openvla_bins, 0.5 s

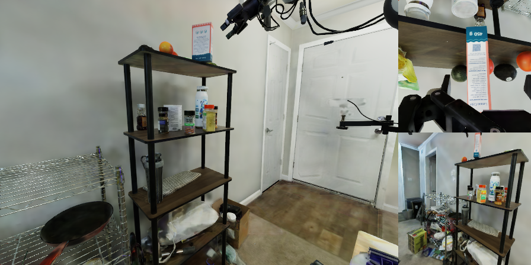R 112 -444 721, -75 51 42, -41 13 -90, 88. Camera 149, 1 -98 -17

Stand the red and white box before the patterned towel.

128 128 128 128 127 128 255
